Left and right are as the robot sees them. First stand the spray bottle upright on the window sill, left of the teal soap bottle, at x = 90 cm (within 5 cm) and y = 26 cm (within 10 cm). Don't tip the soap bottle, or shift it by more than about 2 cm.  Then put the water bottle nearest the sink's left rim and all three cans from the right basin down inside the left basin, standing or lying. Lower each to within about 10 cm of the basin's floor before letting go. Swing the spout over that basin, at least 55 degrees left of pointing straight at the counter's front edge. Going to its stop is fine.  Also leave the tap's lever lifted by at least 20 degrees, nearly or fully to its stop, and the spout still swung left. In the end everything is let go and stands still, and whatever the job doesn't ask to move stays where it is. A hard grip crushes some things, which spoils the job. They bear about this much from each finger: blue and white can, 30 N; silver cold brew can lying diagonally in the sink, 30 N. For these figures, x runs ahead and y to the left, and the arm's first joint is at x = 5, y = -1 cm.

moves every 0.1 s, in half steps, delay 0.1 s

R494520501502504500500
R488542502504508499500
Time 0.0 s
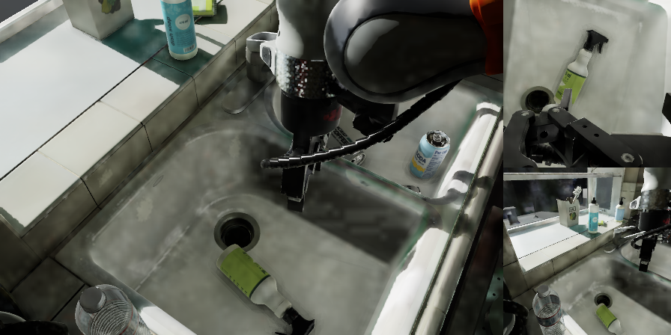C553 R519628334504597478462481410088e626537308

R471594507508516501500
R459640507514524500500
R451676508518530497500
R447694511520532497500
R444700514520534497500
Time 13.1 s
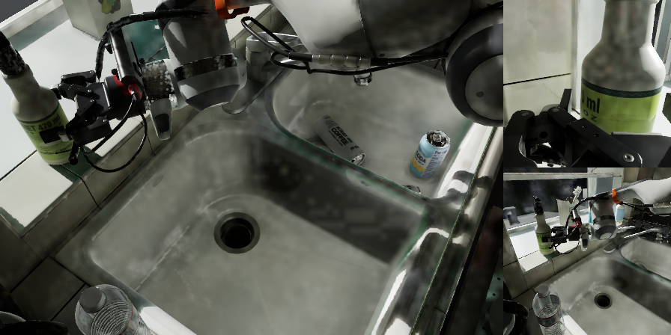C553 R411623366407500463463500593088e571576347

R519498505
R534498510
R575498526
R614492537
R645474508510492490500
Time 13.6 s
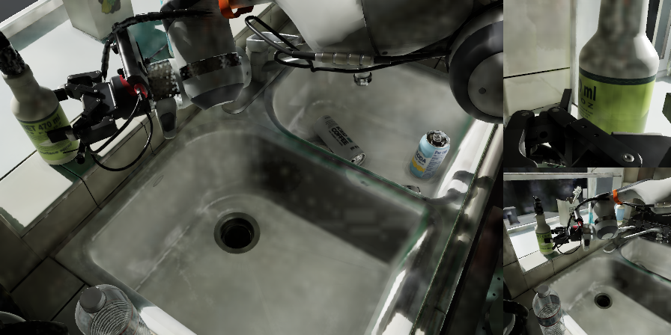C553 R414625368407501463463501593088e573574347

R663458470525484480500
R658440404540474463500
R650428357546466449500
R635426327553464442500
R623434321556466438500
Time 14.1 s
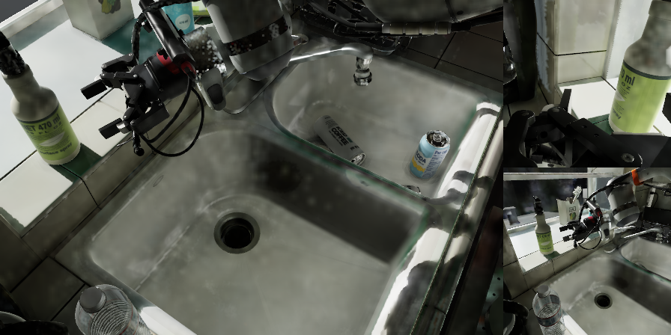C553 R437618360416525451448493585088e587556340

R603446320557468440472
R585458323557470442472
R564472331553470444476
R549478333552468447486
R534482342546468449495
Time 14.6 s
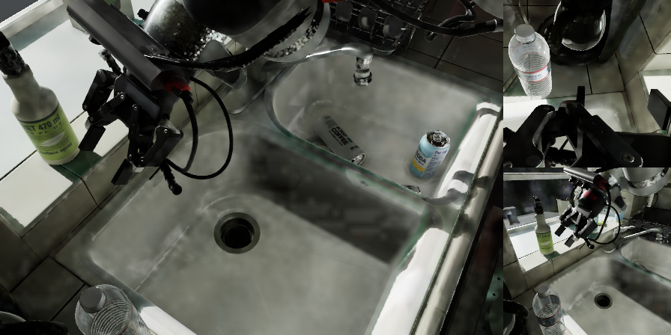C553 R452607326447572454427489567062e599543320

R517480351542468450500
R503482374533472458500
R490486392526476465500
R481494424516482475500
R479500449509486480500
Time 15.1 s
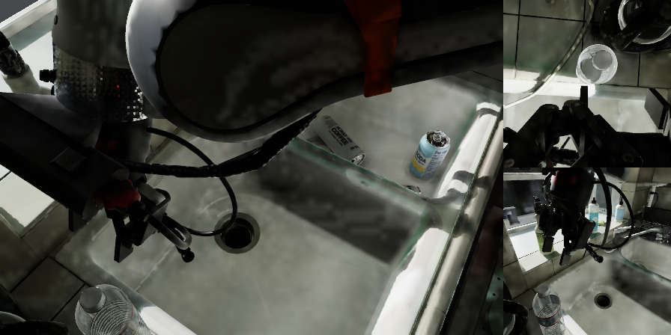C553 R458603300478593472415495552059e595544315

R481502471500490488500
R483500483497492492500
R488498488495492495500
R494496487495492497500
R495496485495492497500
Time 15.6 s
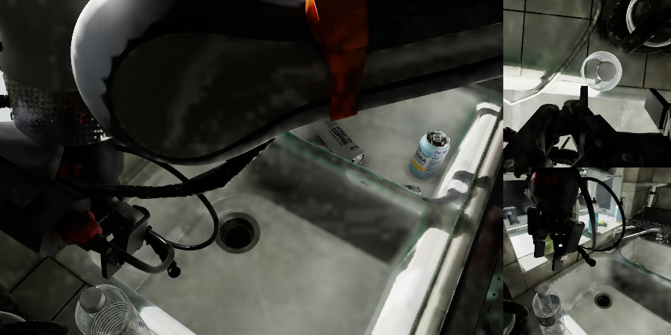C553 R456603297484595475414498550059e588548315

R497496484496492499500
R498498486498492498500
R498500490498494498500
hold
hold
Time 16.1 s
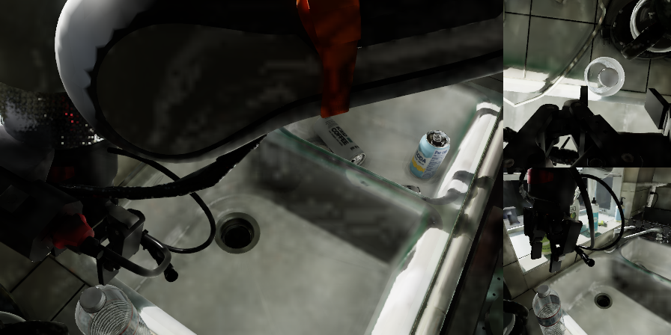C553 R456603295486595473413501549059e586549316

hold
hold
R503500504
hold
hold
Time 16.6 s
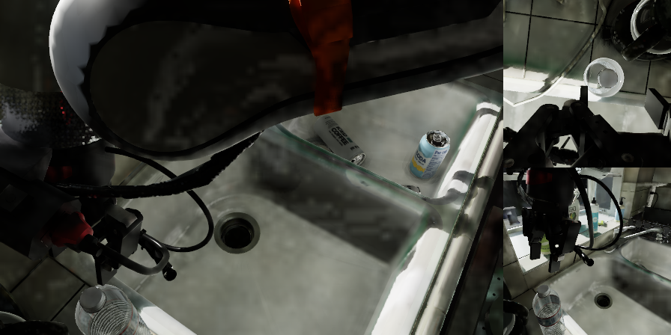C553 R456603295486595473412501547059e586549316

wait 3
R501514496
R499528494
R494560487
R489586482
R482590481
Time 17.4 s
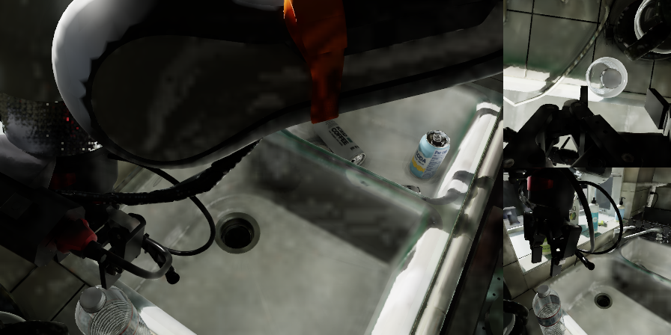C553 R456607294487595472412502547059e585549316

R482582481
R485558484
R488538488503502506500
R490520491503502506500
R493510495503502506500
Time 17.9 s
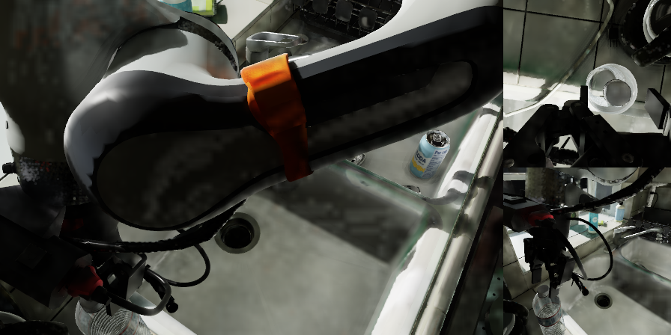C553 R454619292488595472412503547059e583551316

R493506495501502506500
R493504497501502506500
R495506497501502506460
R495506497503502506460
R499506496503502504460
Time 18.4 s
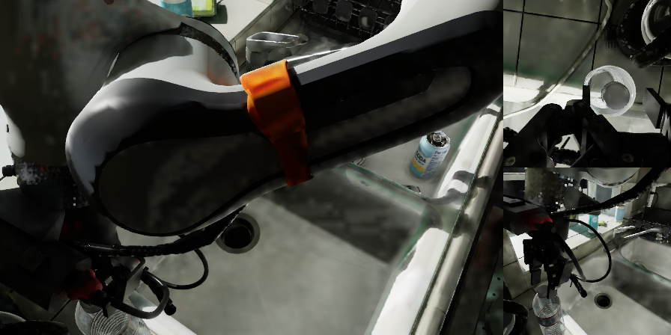C553 R454619291487595472412502547051e583551316

R502502498502502502460
R504500501502502502464
R505498505502502500471
R507478507502502500473
R505458507500500498473
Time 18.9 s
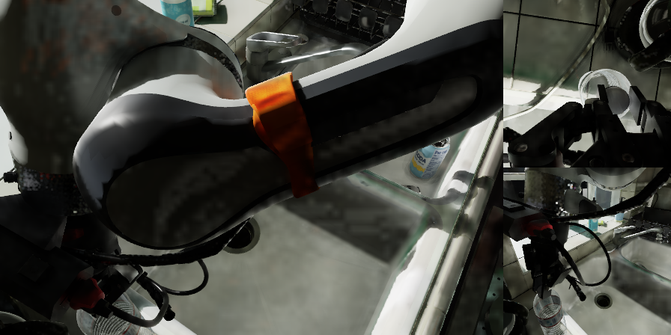C553 R453619291485595473412500547027e584550316

R527440540500500498473
R549428571
R554438576
R552456566495498497490
R540478534493498497490
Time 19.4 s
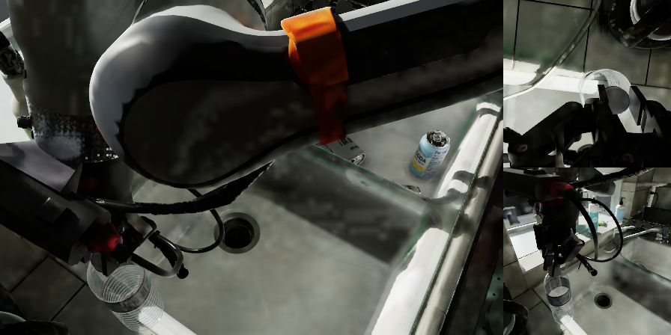C553 R458610301484596476412497548027e589547316

R528494507491496495490
R517500491491496495490
R510500486491496495490
R508498488491496497490
R506496489491496497490
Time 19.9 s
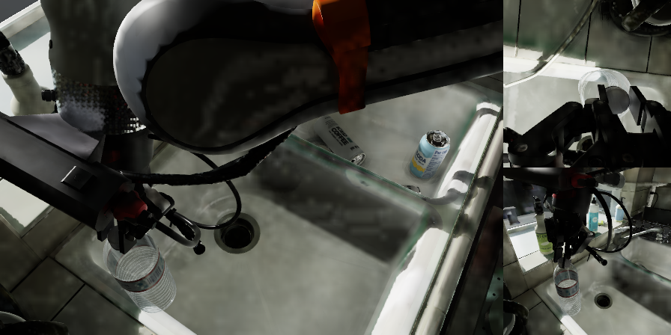C553 R461609305484596476413498548027e593545316

R505494491493498497490
R503494495
R499494496
R497494496
R495496497
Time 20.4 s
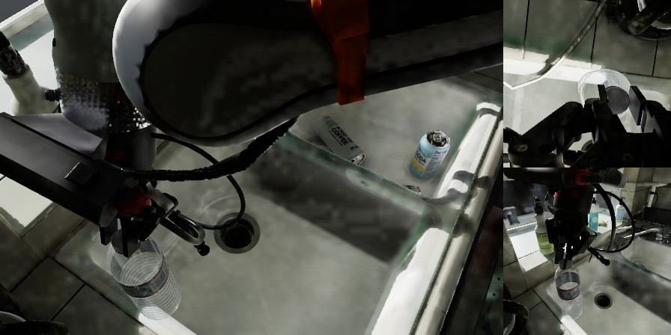C553 R462609304486595473412500548027e593545316

R496496499
R496498501
R496500501
R496502501
R496502501
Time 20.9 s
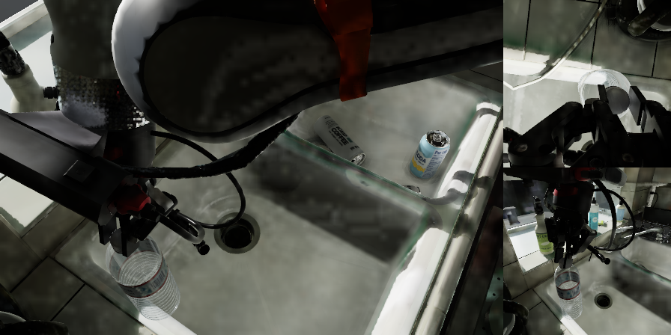C553 R462608304486595473412500547027e593545316

R496504501
R496504501
R496502501
R496502501
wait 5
R507504519500492500490
R513508540500486500490
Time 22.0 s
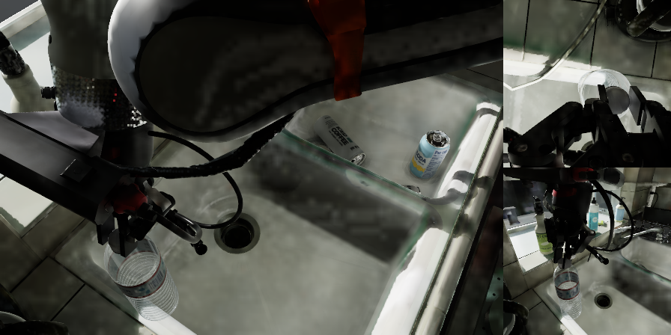C553 R462608304486595472412501547027e592546317

R524526591500468500490
R533542632500452500490
R531584645498438500490
R526620638496430503490
R511658600496428501490
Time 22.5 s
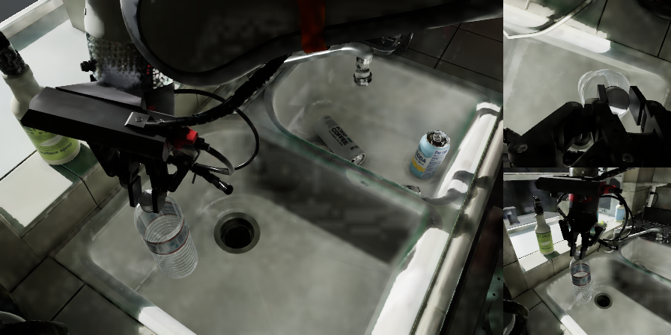C553 R467616323493596472403501524027e590548321

R501684567496428501490
R496696547498430500490
R489702544503430504490
R484700547505432505490
R482700552505434505490
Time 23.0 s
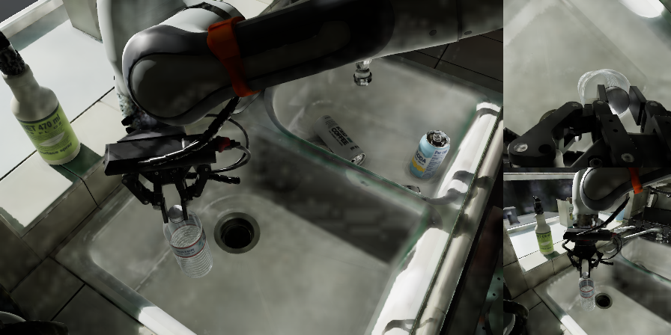C553 R470650335508594467402502480027e579558331

R483660543507450505490
R481624532507466505490
R481582521507480507490
R484552515509488507490
R488532514511492506490
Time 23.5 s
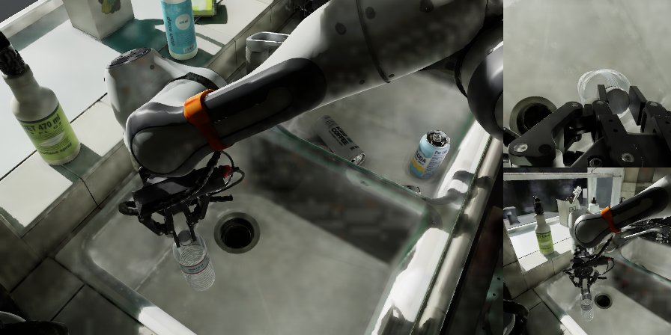C553 R469677340515593468409500458027e569571338

R490522514511494504490
R492514514511494504490
R494510513511494504490
R494510513511496504538
R494510513511496502538
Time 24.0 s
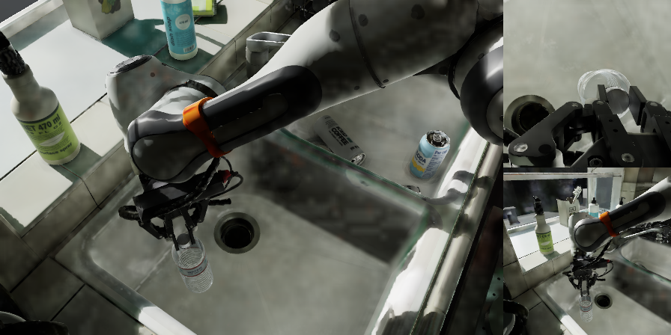C553 R468680340515594468410499457027e568572338

R496508513511496502538
R497506509509496503529
R499504506504496501520
R501502504502498502511
R503500504
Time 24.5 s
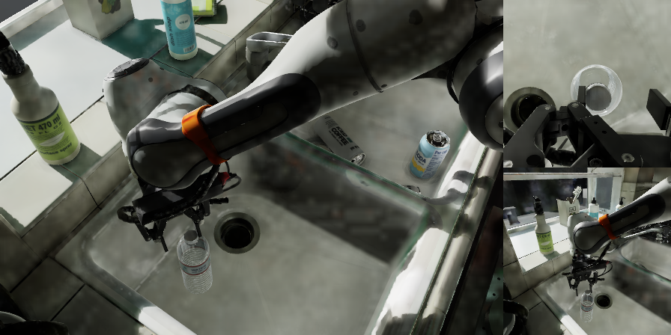C553 R467681341514595472411500455064e568572337

R502498502
R504498499
R506498499
R504498499
R504498499
R504498499
R504498499
R506498499
R504498499
R504498499
hold
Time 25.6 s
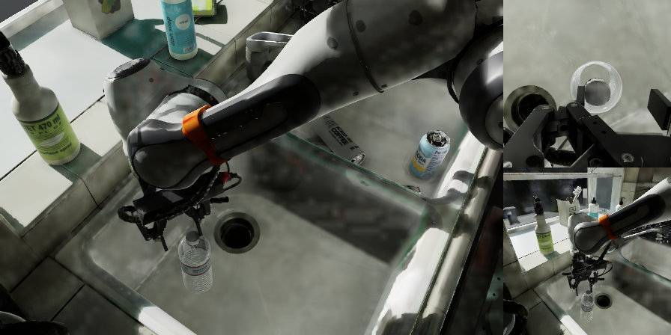C553 R468681342514595472411500455065e568572337

hold
hold
hold
hold
hold
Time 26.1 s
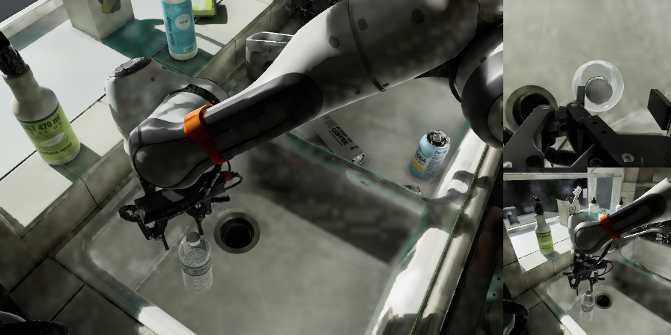C553 R468681342514595473411500455065e568571337

hold
R496482503
R493466507
R502424526
R511386543500498500500
R548364567502494500500
R579354584504492501500
R607358593507490503500
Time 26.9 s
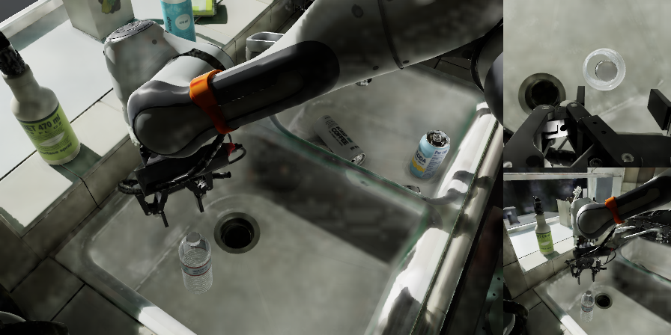C553 R470666350512596475411499454065e574565336

R626366594509490503500
R635370589509490503500
R636372584509490503500
R636374582507490503500
R634376581507490505500
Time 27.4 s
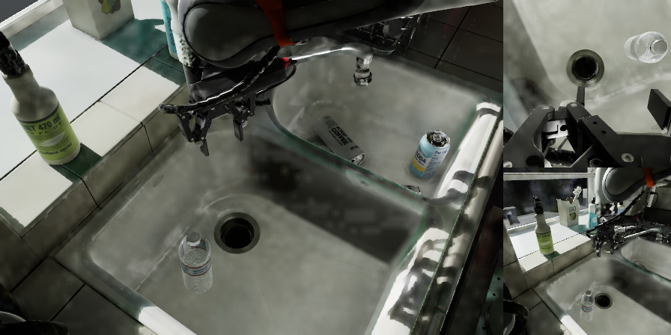C553 R490641371509598483415499448065e591551333

R632380583507488505500
R630384585505488505500
R631390589505488505460
R630398593505488507460
R633412599507488507460
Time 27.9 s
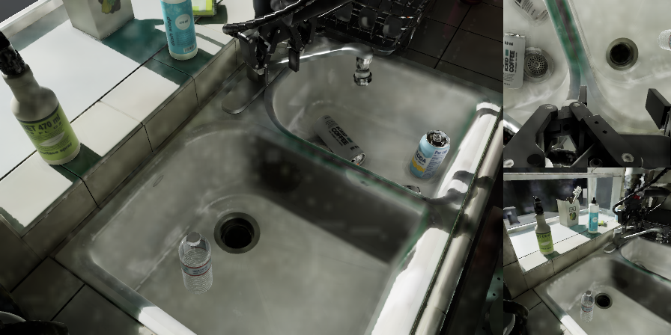C553 R514618391506599491418500442056e607542326

R635424603507488507460
R640450608507488505460
R643472611507488505468
R629516604507488503478
R612550597507488503488
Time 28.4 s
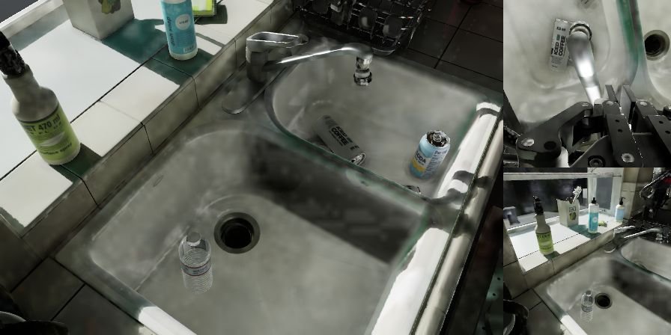C553 R542607413501600497422499437007e616539322

R568588563506492501500
R532614535504494499500
R492604491504500499500
R467588463502504500500
R447550438502514500500
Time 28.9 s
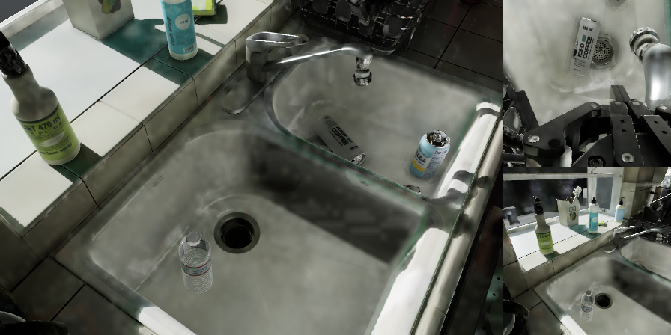C553 R554623421500600499424499435000e619538322

R432520420504526499500
R422498412504536499500
R417488407504542499500
R410488412504544499500
R405490419504546499500
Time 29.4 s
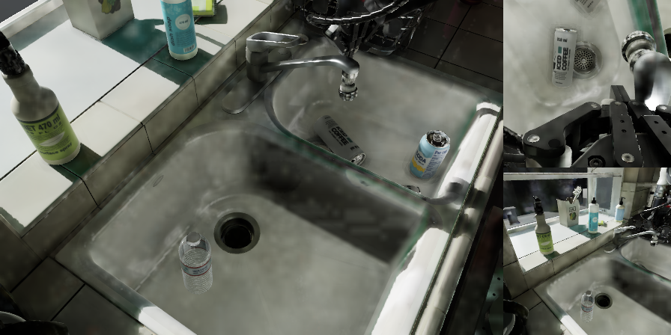C553 R543629407500600499415500448000e619538318

R399492430502546502500
R394494439502548502500
R386494451502548500500
R377494458500548500500
R370494474500546500500
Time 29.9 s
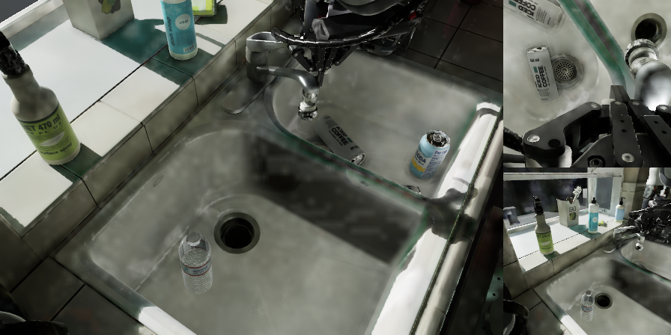C553 R528628393500600500404500473000e617538316

R366496486500544500500
R378498499500538498500
R390498507500534498500
R413496511500526498500
R431496512499520496500
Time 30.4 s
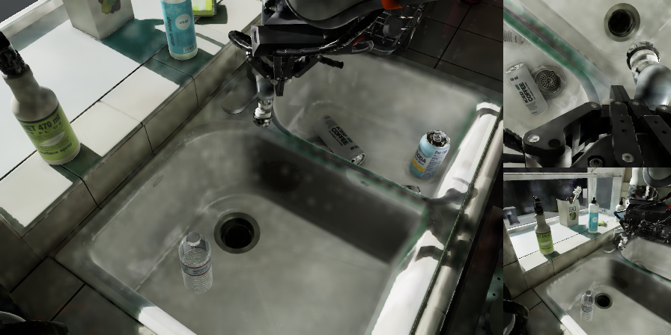C553 R511628388499600500400499495000e611540320

R449494513499514496500
R462494513499510496500
R469492509499506496500
R473492509499506496500
R473492507
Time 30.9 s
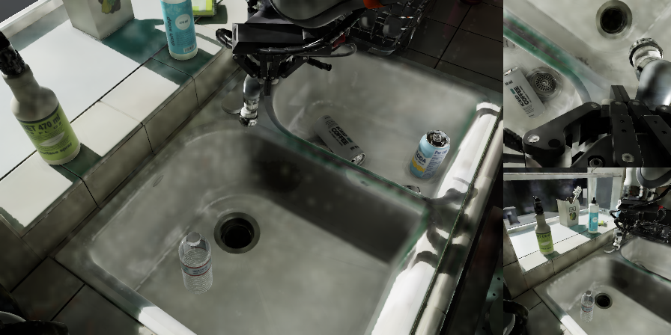C553 R507629389499600500400499500000e607541323

R475492506
R475492506
R477490508
R481488507
R489488506
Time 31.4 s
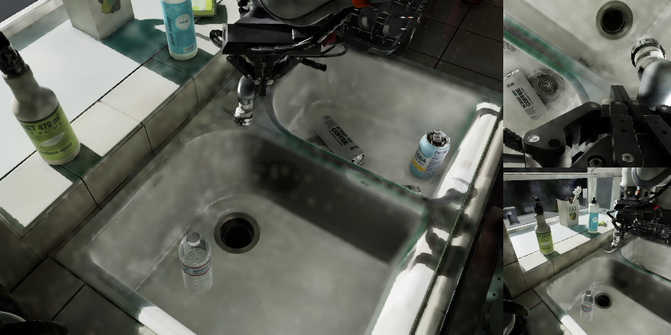C553 R505629389501600499400501502000e605542325

R497490505
R500492502
R504496499
R504498499
R506500497
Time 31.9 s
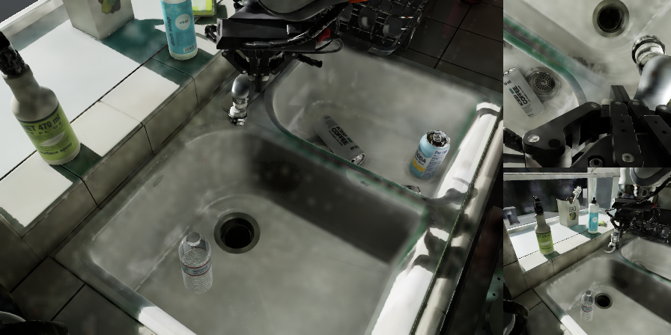C553 R503628390500600500400500503000e604543326

R506500497
R506500497
R506500497
R506500497
R506500497
R506500497
R506500497
R506502497
R504504499
R504504499
hold
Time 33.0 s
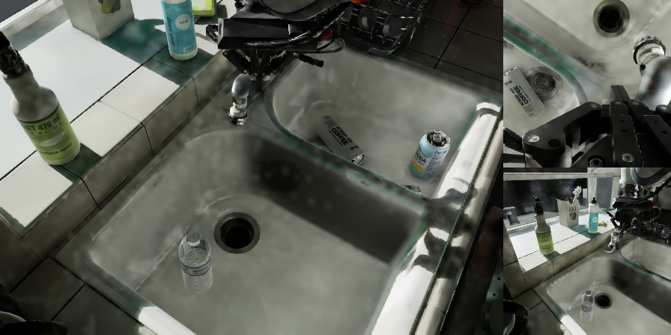C553 R504627390500600500400500503000e605542325

hold
hold
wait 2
R518500497500496502500
R537500492498494500500
R584500469496486501500
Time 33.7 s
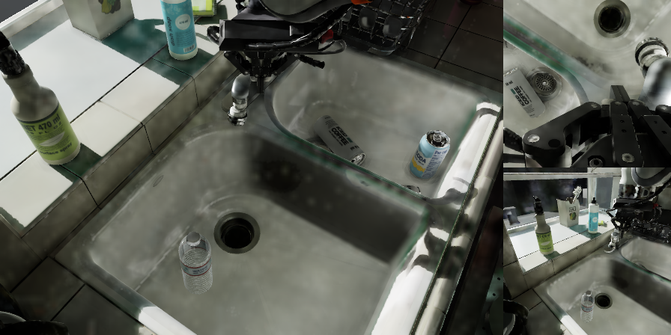C553 R505628389501600500400501502000e606542324

R621498451494480499500
R641528480490474502540
R644558514488472502540
R629590557487472504540
R612610584487472504540
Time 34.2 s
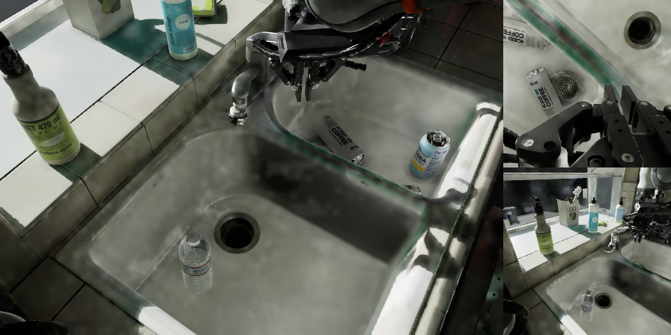C553 R526632388504600498401504490017e615538318

R590622598486472502540
R572626603486472502540
R556634604486472502536
R546640606486472502528
R538644603486472502518
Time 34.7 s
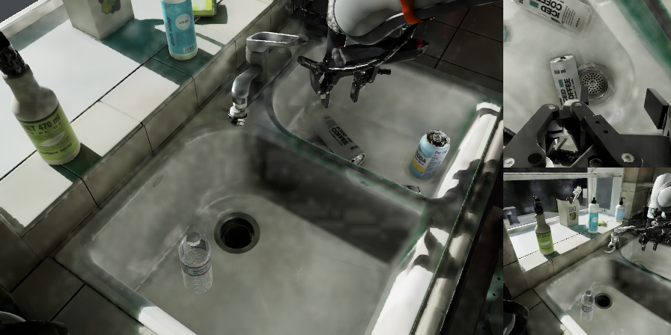C553 R547654406505600493404503474063e613540326

R529642600486474502509
R519638598488476502500
R512634595488476502500
R504618584490480502500
R499604575490482502500
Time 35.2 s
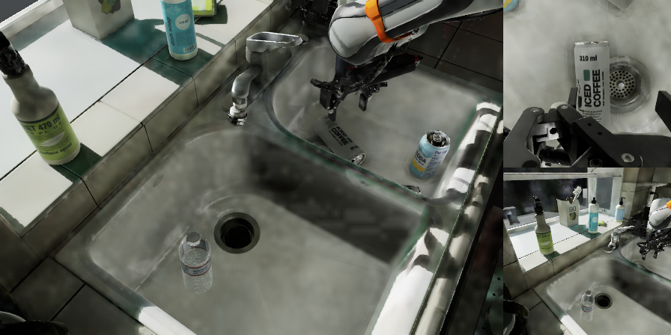C553 R557679421508599488409503459077e605549343

R492576560492486503500
R488554547494490503500
R484532535496494503500
R484516525497496505500
R483508519
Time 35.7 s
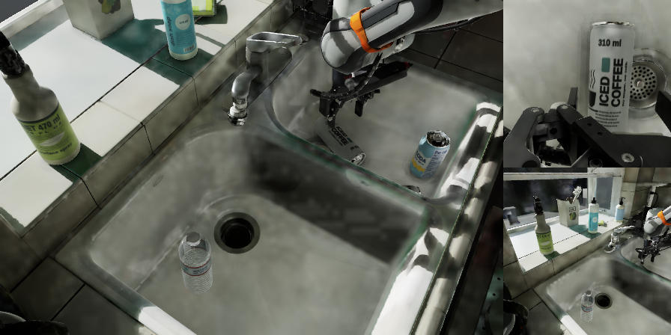C553 R558691428510598486412502453077e601556353

R487506516
R486506515
R488508514
R490508512
R495508507
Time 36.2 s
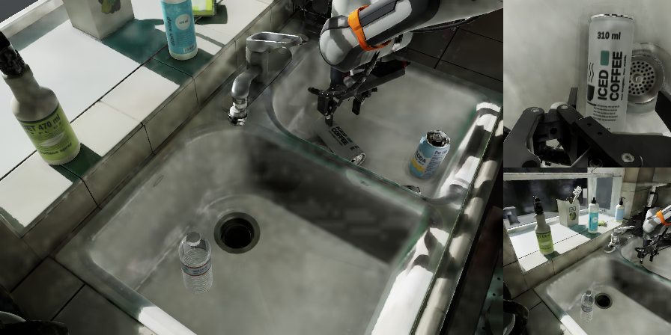C553 R557691430508599486412501453077e600557354

R496506503
hold
R501496496
R501494496
R501494496
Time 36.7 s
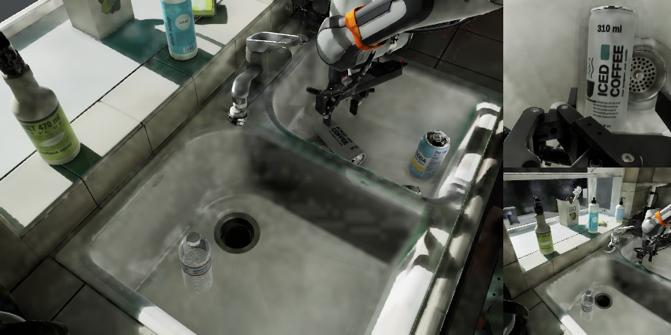C553 R556692431508599485412500452077e599559355

R501496496
R501496496
R501496496
R501496496
R502496498
R502496498
R502496498
R502496498
R501498496
R501498496
R501500496
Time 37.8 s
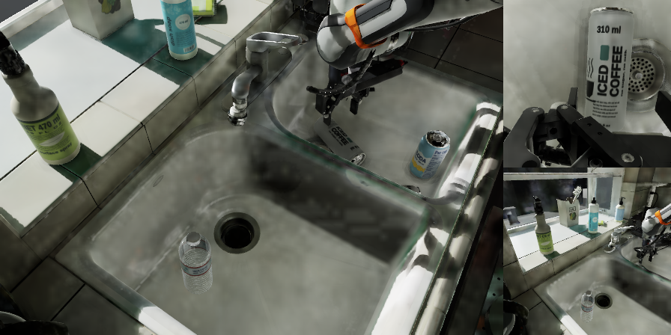C553 R556692431508598485412500452077e599559355

R501502496
R501502496
R505514493498500502500
R505524491497500505500
R507552485496498511500
R511576484494496515500
R510592488496498513500
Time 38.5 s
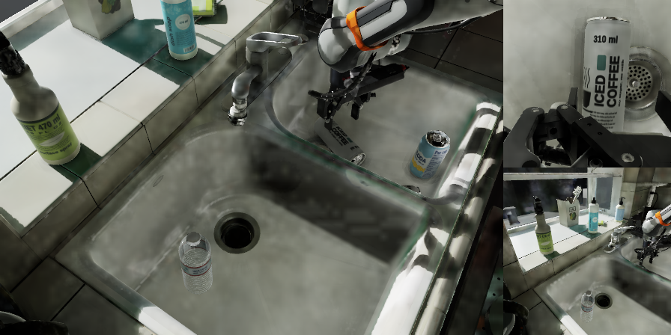C553 R557695428506598482412496452077e599559356

R505598493500498510500
R496588499501498508500
R488576502503498506500
R487556506
R487542508
